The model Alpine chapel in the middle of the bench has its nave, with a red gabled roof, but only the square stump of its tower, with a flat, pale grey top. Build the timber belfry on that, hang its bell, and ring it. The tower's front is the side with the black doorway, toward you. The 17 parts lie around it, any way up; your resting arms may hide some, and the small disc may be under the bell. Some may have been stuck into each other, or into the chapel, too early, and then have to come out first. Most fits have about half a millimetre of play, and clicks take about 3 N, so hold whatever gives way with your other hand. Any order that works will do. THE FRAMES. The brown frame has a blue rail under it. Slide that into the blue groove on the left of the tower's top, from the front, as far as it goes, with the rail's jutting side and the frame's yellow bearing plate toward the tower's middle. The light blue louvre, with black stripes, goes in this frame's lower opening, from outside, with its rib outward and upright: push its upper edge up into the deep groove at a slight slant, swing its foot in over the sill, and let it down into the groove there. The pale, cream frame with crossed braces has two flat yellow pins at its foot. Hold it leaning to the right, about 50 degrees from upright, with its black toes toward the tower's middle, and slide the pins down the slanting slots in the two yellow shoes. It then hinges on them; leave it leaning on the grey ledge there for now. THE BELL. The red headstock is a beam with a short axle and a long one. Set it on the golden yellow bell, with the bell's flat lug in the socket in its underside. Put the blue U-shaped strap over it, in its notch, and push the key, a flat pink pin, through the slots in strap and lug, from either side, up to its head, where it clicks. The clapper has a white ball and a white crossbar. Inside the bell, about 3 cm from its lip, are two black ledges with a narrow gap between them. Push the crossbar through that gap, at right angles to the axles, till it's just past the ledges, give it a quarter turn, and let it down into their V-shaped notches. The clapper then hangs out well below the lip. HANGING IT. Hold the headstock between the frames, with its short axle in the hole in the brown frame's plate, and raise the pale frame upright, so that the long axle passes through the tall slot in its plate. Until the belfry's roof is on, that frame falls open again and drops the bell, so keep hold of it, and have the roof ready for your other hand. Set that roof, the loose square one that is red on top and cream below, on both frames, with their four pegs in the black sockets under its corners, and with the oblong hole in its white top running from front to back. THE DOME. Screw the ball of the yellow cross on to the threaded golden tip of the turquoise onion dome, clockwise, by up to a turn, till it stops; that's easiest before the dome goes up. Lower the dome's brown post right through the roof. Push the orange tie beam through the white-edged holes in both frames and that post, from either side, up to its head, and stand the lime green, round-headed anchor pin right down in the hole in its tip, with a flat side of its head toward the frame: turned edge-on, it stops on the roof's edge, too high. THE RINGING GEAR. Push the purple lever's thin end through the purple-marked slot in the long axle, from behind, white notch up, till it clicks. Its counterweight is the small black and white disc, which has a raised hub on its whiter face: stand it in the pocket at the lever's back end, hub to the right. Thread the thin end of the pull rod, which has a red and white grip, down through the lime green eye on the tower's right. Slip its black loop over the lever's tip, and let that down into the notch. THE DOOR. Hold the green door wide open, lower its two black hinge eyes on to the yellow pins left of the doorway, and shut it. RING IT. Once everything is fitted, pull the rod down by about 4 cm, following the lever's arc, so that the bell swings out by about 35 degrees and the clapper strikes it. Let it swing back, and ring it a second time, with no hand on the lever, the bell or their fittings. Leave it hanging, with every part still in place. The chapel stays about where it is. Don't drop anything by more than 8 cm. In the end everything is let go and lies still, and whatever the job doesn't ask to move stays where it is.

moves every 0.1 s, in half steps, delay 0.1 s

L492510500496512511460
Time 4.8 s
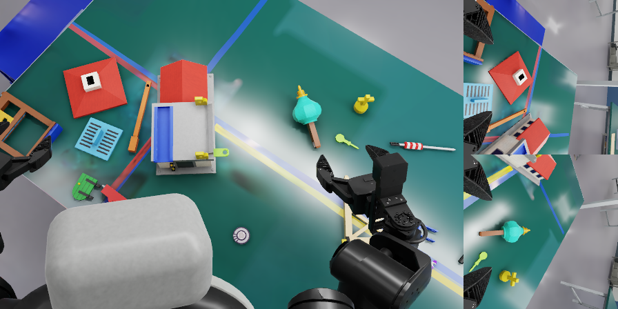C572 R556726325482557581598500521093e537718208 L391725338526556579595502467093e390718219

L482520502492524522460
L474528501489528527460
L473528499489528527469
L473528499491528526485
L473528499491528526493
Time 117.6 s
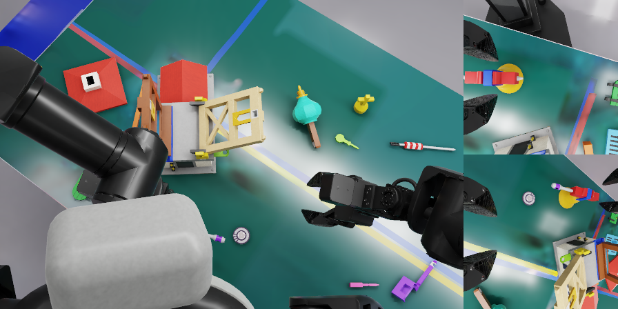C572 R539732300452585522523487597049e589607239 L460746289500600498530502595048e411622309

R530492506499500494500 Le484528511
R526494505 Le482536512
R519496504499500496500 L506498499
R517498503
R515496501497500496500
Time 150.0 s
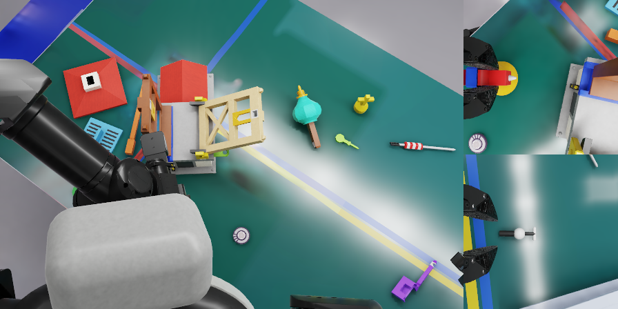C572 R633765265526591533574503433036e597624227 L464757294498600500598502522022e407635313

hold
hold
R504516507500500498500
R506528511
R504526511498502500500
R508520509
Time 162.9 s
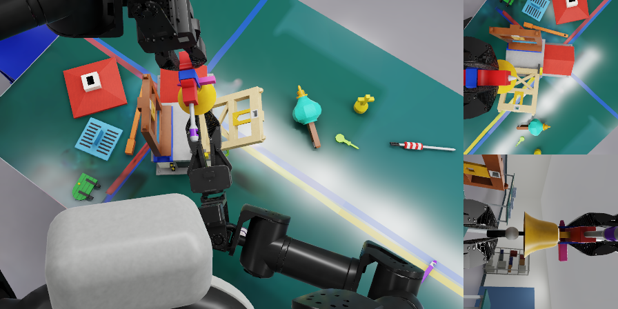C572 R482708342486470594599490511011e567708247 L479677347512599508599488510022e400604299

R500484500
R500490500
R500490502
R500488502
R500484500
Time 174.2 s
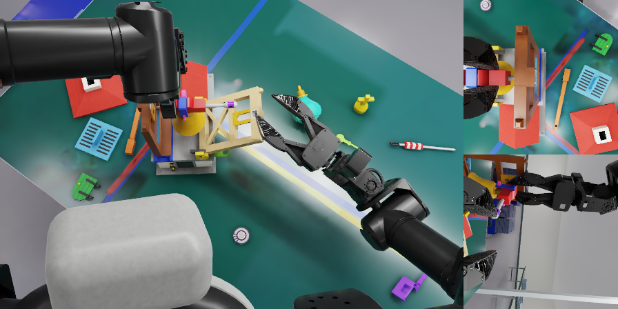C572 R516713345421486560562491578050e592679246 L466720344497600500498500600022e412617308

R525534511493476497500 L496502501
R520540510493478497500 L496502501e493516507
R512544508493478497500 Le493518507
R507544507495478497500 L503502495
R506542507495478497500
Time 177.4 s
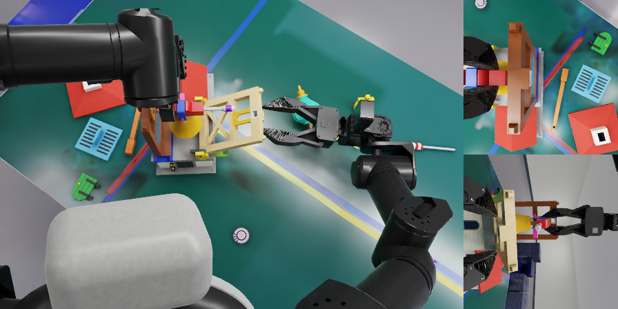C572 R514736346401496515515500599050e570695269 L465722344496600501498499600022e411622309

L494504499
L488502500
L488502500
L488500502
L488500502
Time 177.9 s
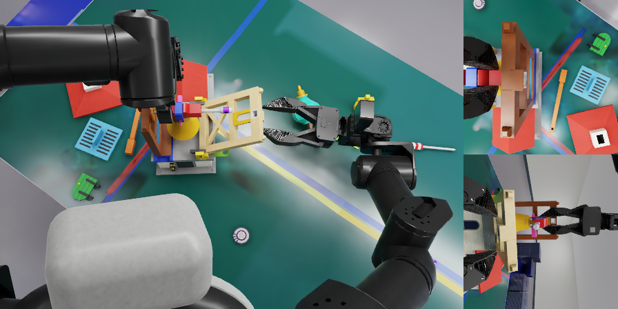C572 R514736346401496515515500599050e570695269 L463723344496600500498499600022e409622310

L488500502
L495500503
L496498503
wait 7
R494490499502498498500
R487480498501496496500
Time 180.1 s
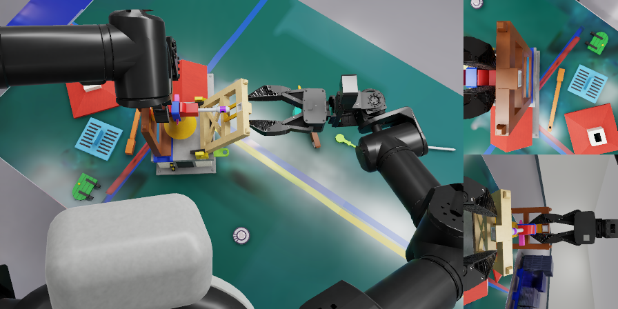C572 R503722346400508504504500600050e580682269 L462723344496600501498499600022e408622309

hold
hold
hold
R496498499
R491494498500498498500
R491492498
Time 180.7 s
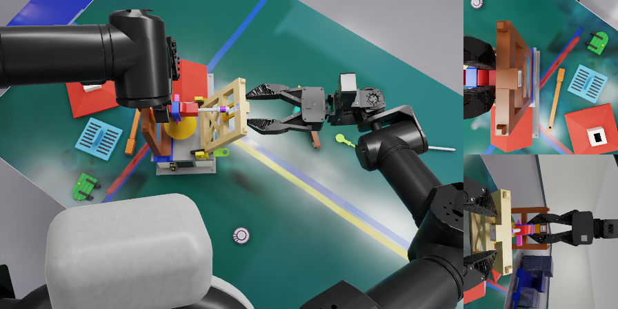C572 R502722345400509504504501600050e581681269 L462723344496600501498499600022e408622309

R492488500502498498500
R492490500501498496500
R490490500
R492492500502498498500
R492494500500496498500
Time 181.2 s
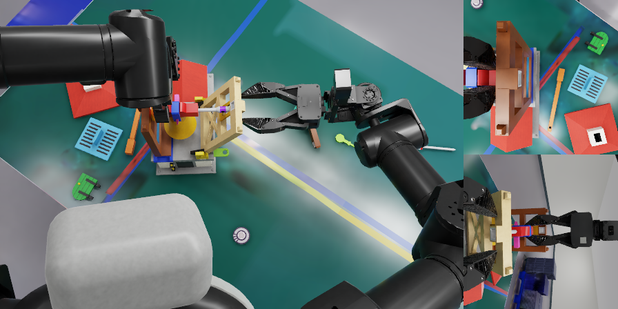C572 R500720345401511502502500600050e582679269 L462723344496600501498499600022e408622309

R492492500
R488490500502496498500
R488492500
R488492500501498496500
R487492498
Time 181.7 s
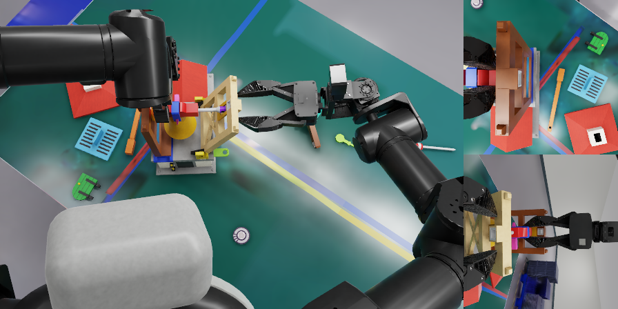C572 R498719345401513500500500600050e582678270 L462723344496600501498499600022e408622309

R494492499
R494494501500498498500
R492496500
R488492500502498498500
R487492498502496498500
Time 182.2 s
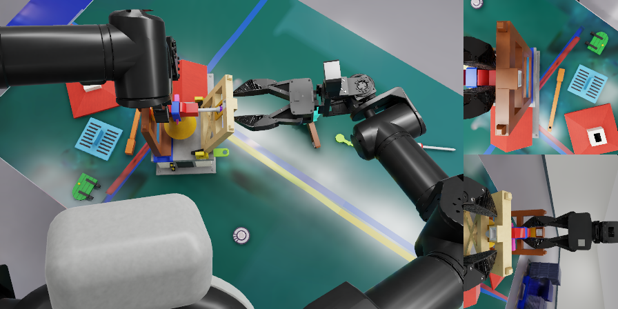C572 R496718345401515499499501600050e582676271 L462723344496600501498499600022e408622309

R488492500
R488492500502498498500
R487494498501498496500
R487492498
R490492500500500498500
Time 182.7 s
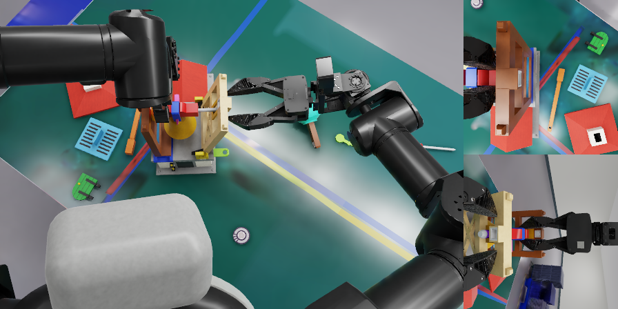C572 R493716345402518497497500600050e582675272 L462723344496600501498499600022e408622309

R490494500499500496500
R490494500
R490492500
R490496500502500498500
R488496500
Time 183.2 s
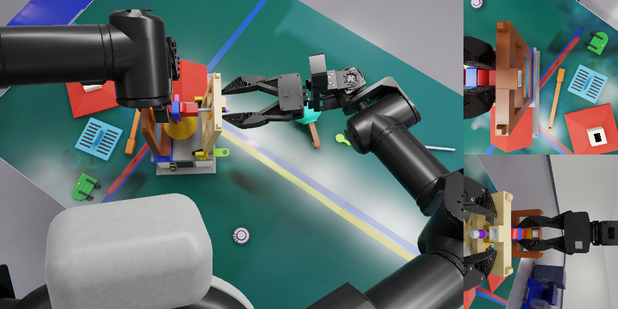C572 R490715345402520497497500600050e582673272 L462723344496600501498499600022e408622309

R487494498501500496500
R487494498
R490494500502500498500
R490496500501500496500
R489496498
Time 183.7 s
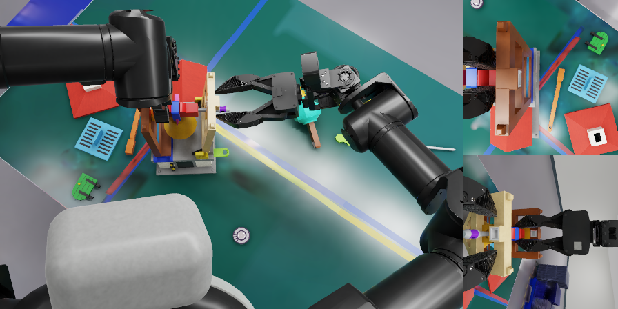C572 R488714345403523498498500600050e583672272 L462723344496600501498499600022e408622309

R488494500
R488498500500500498500
R487496498499500496500
R485494499
R488494500502498498500
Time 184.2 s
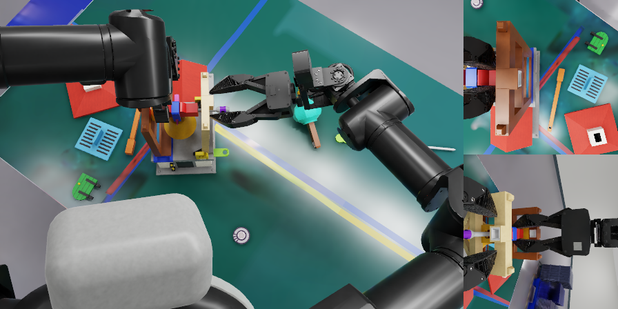C572 R485714345403525498498501600050e583671273 L462723344496600501498499600022e408622309

R494498499
R496498499
hold
hold
L500502500
L500504500
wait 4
L500500500500500500522
L500500500500500500522
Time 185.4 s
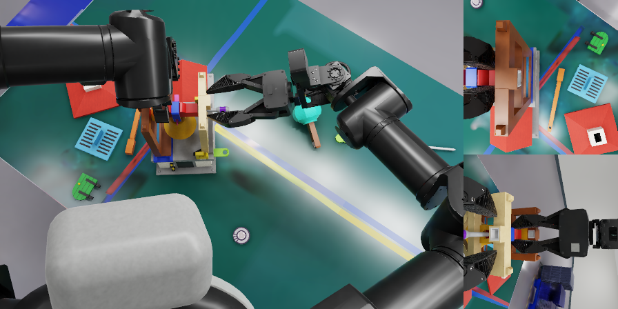C572 R484713345403526497497500600050e583671273 L462723344496600501498499600028e408622309

L500500500500500500520
L500500500500500500509
hold
hold
hold
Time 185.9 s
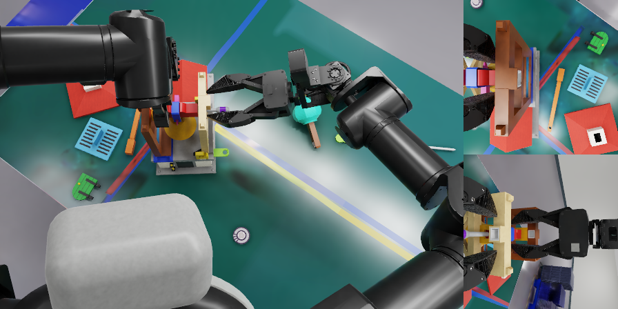C572 R484713345403526497497500600050e583671273 L462723344496600501498499600042e408621309

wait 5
L502472500
L504444499500496500500
L503420504504482497526
L505410505505470495526
L482422524507464494521
L459438539509464494509e479456476
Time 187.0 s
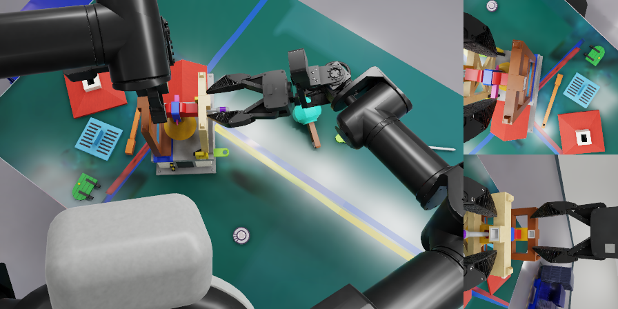C572 R484713345403526497497500600050e583671273 L460707345497600502480497598067e406615306

L442464544507464494500e473460477
L433476552508466498500
L445490540505472497500
L448494537504474497500
L443494540504472497500e483484487
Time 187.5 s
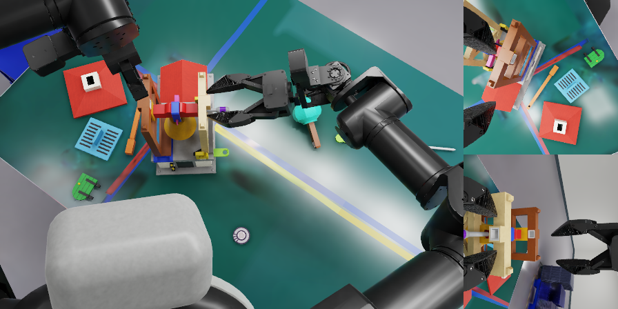C572 R484713345403526497497500600050e583671273 L447701354500600507454494589069e400610303

L448496535504474497500e489478486
L439496541506472499500
L437498541505470497500
L444498538505474497500
L448502535504474497500e493496495
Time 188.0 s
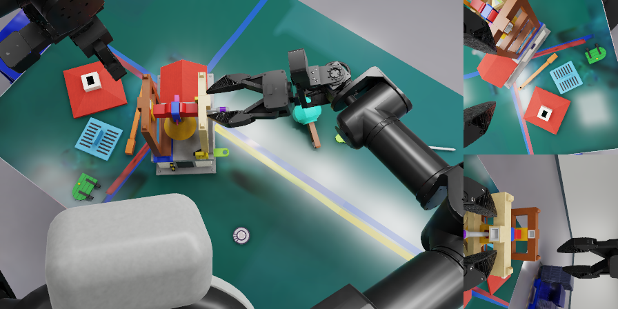C572 R484713345403526497497500600050e583671273 L433701364501599510433493574069e396609302

L444504538504470497500e495496497
L442502538504474501500
L446510537506474499500
L444520538505470497500
L445522531504474497500
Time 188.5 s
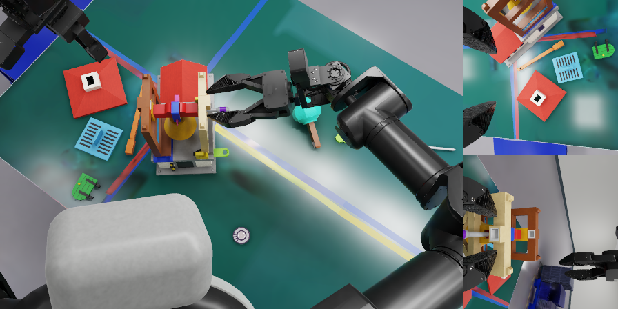C572 R484713345403526497497500600050e583671273 L420703373500599515417492555069e393611302

L453530530504474497500
L455542529503470495500e492520510
L456540525502474498500e493518507
L457548521502476502500
L473558520505472497500
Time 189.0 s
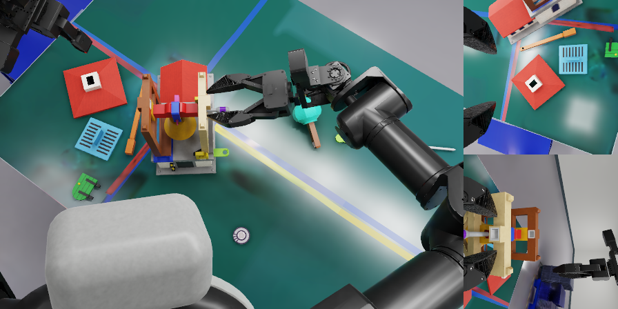C572 R484713345403526497497500600050e583671273 L411713380499598518406493534069e390617304

L471556510504474497500
L478560502502476498500
L491570504504472497500
L491566498502476498500
L492566491500476498500
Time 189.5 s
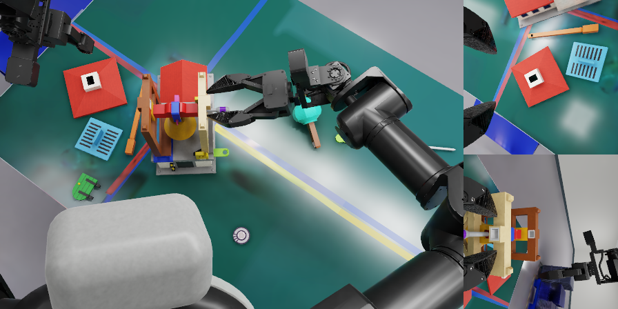C572 R484713345403526497497500600050e583671273 L407728382497598522401495511069e385624305

L497570496503472495500
L498566492501478496500
L498568490500478498500
L502568498504474497500
L500566492502476498500
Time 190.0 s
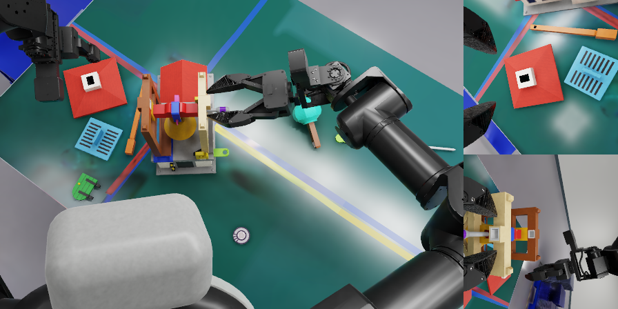C572 R484713345403526497497500600050e583671273 L407742383495597524401497490069e382630306

L500554492500482498500
L502544498502486498500
L504538499502490498500
L504530497500492498500
L504524499500494498500
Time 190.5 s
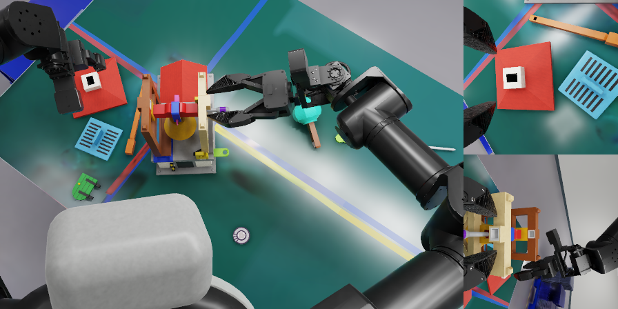C572 R484713345403526497497500600050e583671273 L406753382493597524403499476069e382637307

L503518504502494500500
L505514503
L506512501500498498500
L506512501500498498500
L505510503502496500500
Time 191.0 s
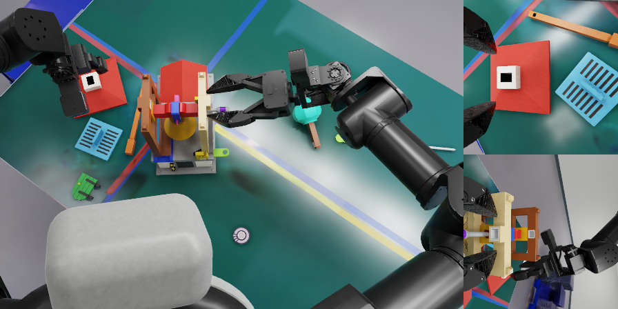C572 R484713345403526497497500600050e583671273 L406757382493597524404500473069e382639308

L506512501
L508508498
L506504499
L506500501
L504500501
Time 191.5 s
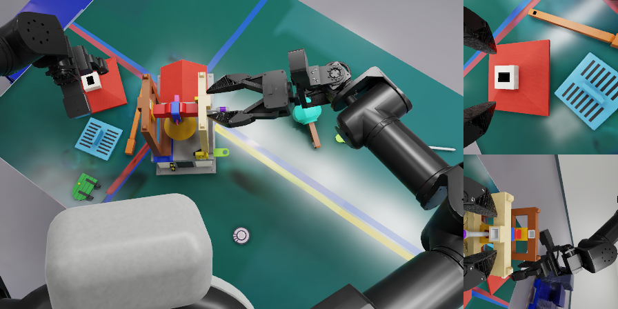C572 R484713345403526497497500600050e583671273 L406758382492597525404500472069e383640308

L504500501
hold
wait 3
L498516502500498500500
L497530505
L496528501
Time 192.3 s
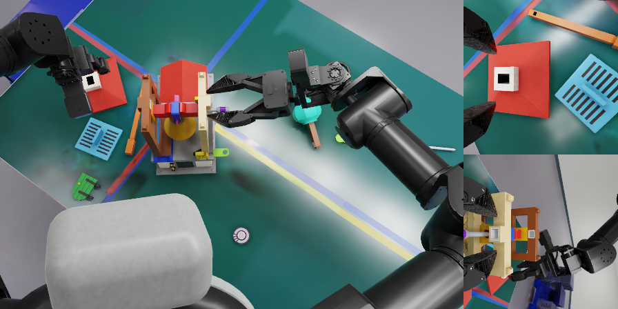C572 R484713345403526497497500600050e583671273 L406761383492597525404500471069e384642309

L496522503
L497520505
L497520505
L498516502
L498512502
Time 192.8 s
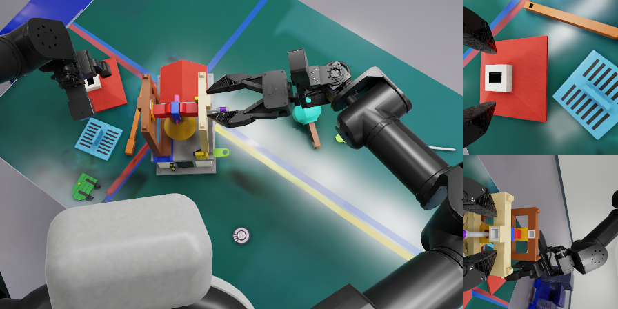C572 R484713345403526497497500600050e583671273 L406766384492597525404500471069e385646310

L498512502
L499512504
L498512502
L498508502
hold
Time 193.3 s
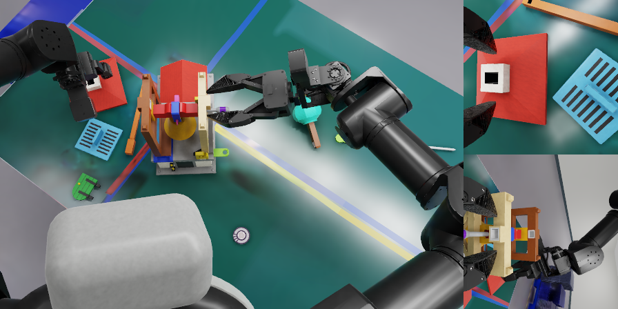C572 R484713345403526497497500600050e583671273 L405768384492597525404500471069e387648310

hold
hold
hold
L500500500498500500460
L500500500498500500460
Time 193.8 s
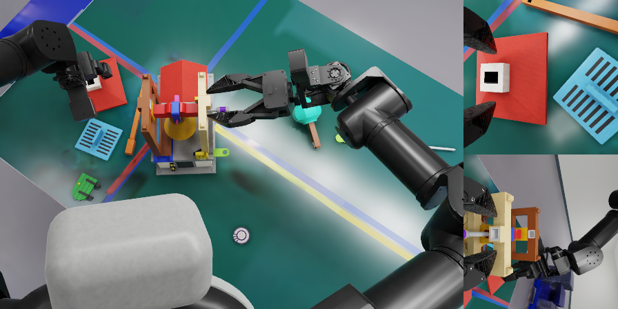C572 R484713345403526497497500600050e583671273 L405768384492597524404500471063e387648310

L500500500500500500460
L500500498500500500460
L500500498500500500460
L500500498500500500460
L500500498500500500460
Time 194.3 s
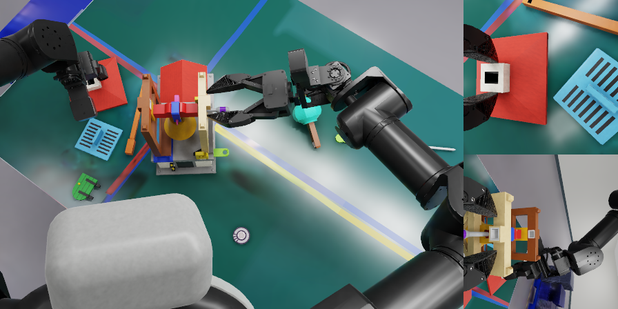C572 R484713345403526497497500600050e583671273 L406768385492597525404500471042e387648310

hold
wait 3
L498470500
L498440500
L499406506500502500490
L501392506500504500490
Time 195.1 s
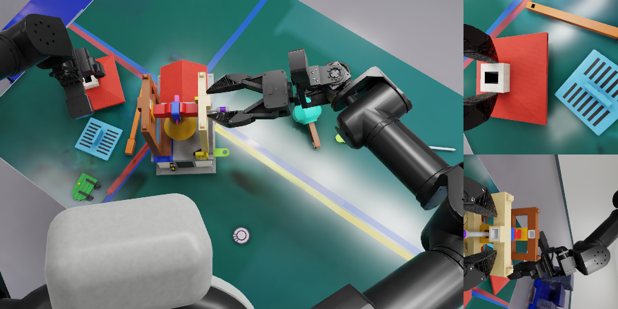C572 R484713345403526497497500600050e583671273 L405759383492597523404499472042e384642308

L502384510502506500490
L502384508502506498490
L503384505502506498490
L502384508504506499490
L506384507504506499490
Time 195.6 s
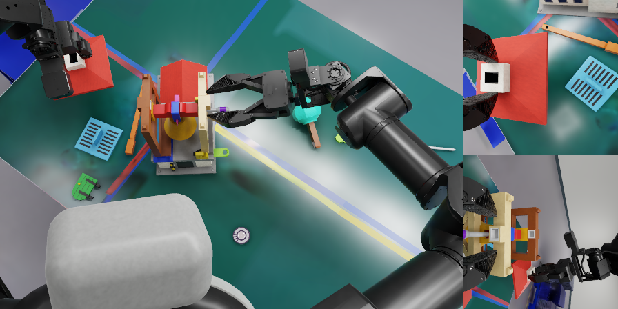C572 R484713345403526497497500600050e583671273 L405731384493597524403499477042e380627304

L507386505502506500490
L516386499502506500490
L522386498504506499490
L544396483504506499490
L558408472502506500490
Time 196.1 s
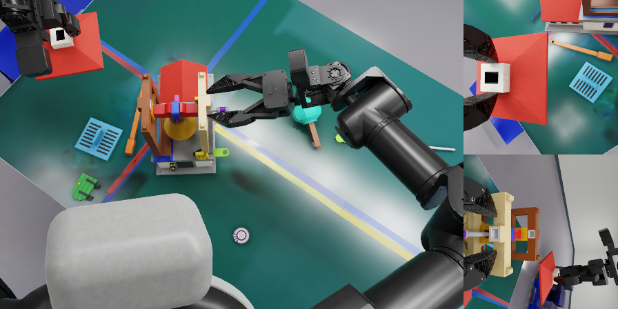C572 R484713345403526497497500600050e583671273 L409705381495597524402499482042e379615298

L565432467502508500490
L561452467502508500490
L558466466
L560476465500506500490
L564482465502506500490
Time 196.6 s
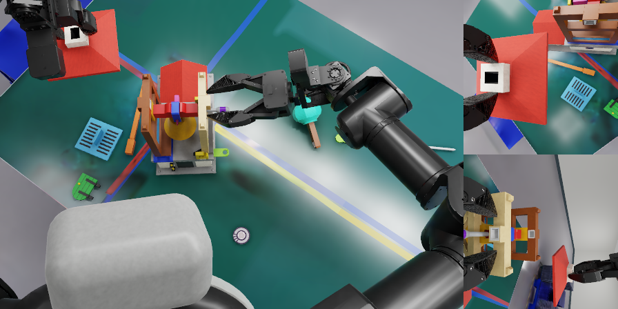C572 R484713345403526497497500600050e583671273 L426694372497597525401500487042e381606294

L564488463500506500490
L565490460
L565492460500506502490
L563492461502506502490
L564494463502506500490
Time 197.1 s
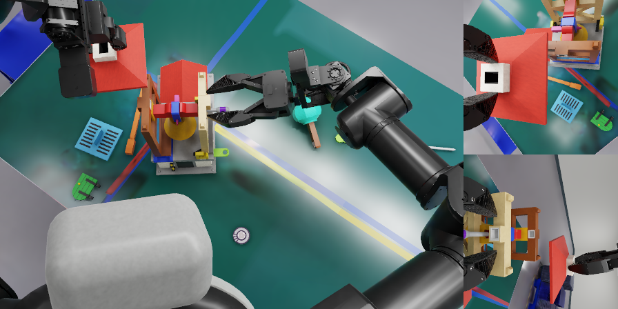C572 R484713345403526497497500600050e583671273 L440692363497597525401500490042e385602292

L565494460500506500490
L565496460500506502490
L565496460502506502490
L563496461500506500490
L558496464
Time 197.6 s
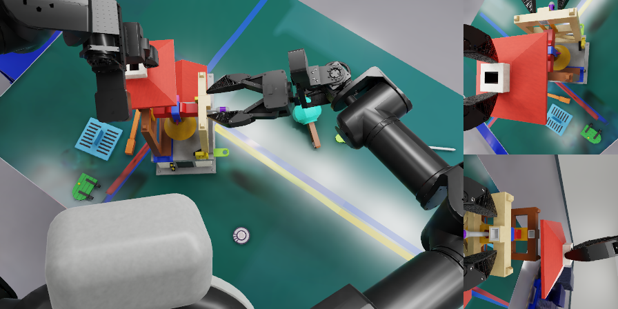C572 R484713345403526497497500600050e583671273 L455692353498597525400500494042e391598291

L538496478502504502490
L531502482
L529506484500504500490
L531508482e510506508
L525508485
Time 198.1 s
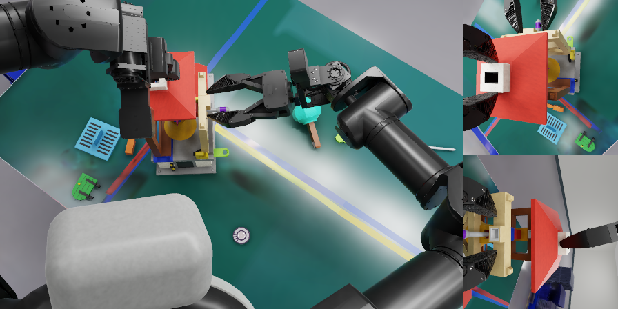C572 R484713345403526497497500600050e583671273 L463693348499597525400499496042e396596292

L522508487
L516504491
L515504491
L513504493e498510509
L513504493e496512511
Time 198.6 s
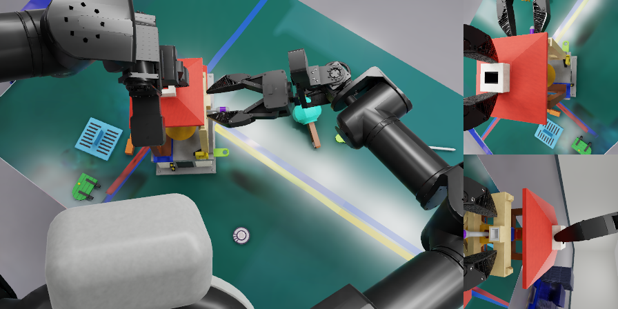C572 R484713345403526497497500600050e583671273 L466694346498597525400499496042e398597293

L513504493500502498490
L513502493
L507500496
L506498499
L504498499
